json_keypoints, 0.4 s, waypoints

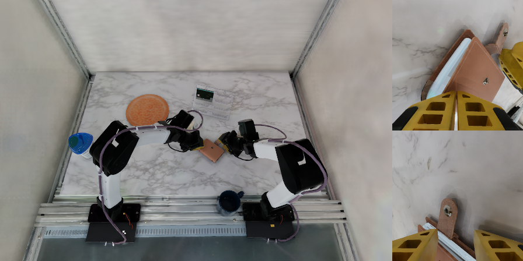R 305 -143 21, 42 53 -74, -48 -56 -67, 30. L 283 -44 32, 5 -64 -77, 7 -77 64, 0. Camera -173 -10 954, 51 -1 -86, -1 -100 1
{"right": {"points": [255.0, -206.5, 110.2, 317.2, -129.0, 38.4, 292.9, -157.3, 4.5]}, "left": {"points": [277.2, 32.9, 124.3, 283.3, -51.2, 38.3, 281.9, -35.9, 25.5]}}

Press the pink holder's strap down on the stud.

{"right": {"points": [274.3, -189.3, 112.8, 336.8, -111.6, 41.5, 312.9, -139.5, 7.6]}, "left": {"points": [277.3, 32.9, 124.3, 283.4, -51.2, 38.4, 282.0, -35.9, 25.6]}}
